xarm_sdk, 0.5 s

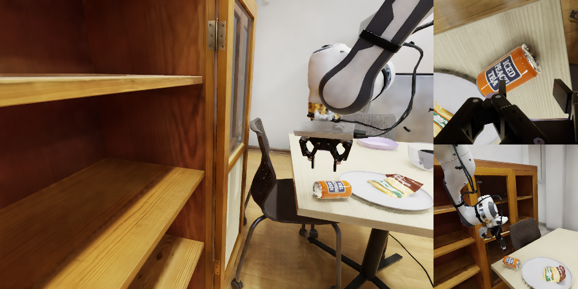R 556 -108 116, 5 -23 -97, 80 59 -10, 58. Camera 94 407 385, 90 -31 -31, -32 -95 0
arm.set_servo_cartesian([556.2, -107.8, 115.6, -174.2, 12.2, 127.7])
arm.set_gripper_position(561)

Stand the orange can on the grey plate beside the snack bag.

arm.set_servo_cartesian([555.3, -120.0, 114.4, -172.9, 26.3, 103.9])
arm.set_gripper_position(706)
